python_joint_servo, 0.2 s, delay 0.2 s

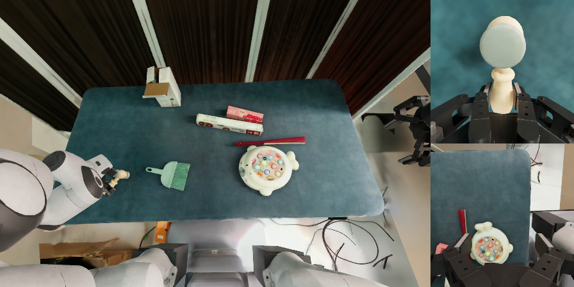R joints -7 -34 -16 -133 -10 100 26, 337 -428 412, 0 -2 -100, -100 -2 0, 85. L joints 10 9 24 -161 -6 170 36, 297 478 33, -1 5 -100, -66 -75 -3, 28. Camera 131 -4 849, 42 3 -91, 2 -100 -3
right.servo_j([-0.124, -0.599, -0.275, -2.320, -0.173, 1.741, 0.446])
right.gripper.move(0.085)
left.servo_j([0.180, 0.153, 0.414, -2.809, -0.100, 2.968, 0.625])
left.gripper.move(0.028)

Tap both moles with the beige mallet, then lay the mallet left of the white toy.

left.servo_j([0.205, 0.182, 0.380, -2.797, -0.138, 2.983, 0.652])
left.gripper.move(0.000)
